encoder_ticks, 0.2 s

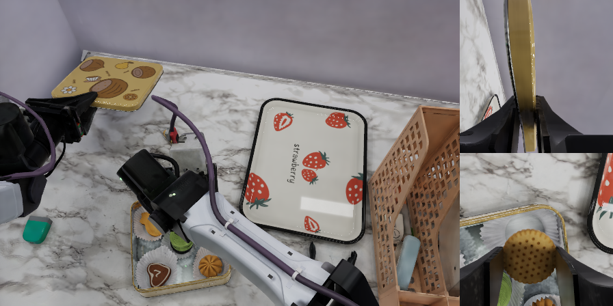R joints 58 139 125 -52 35 38, 345 110 75, 64 -2 -76, 17 -97 17, 48. L joints 15 94 45 38 15 -88, 471 358 190, 98 1 -20, 20 1 98, 12. Camera 49 -7 752, 53 10 -84, 19 -98 0
2711,3627,3465,1452,2441,2476,48,2224,3116,2558,2478,2216,1043,12

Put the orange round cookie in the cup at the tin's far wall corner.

2720,3639,3479,1445,2471,2488,36,2224,3116,2558,2478,2216,1043,0
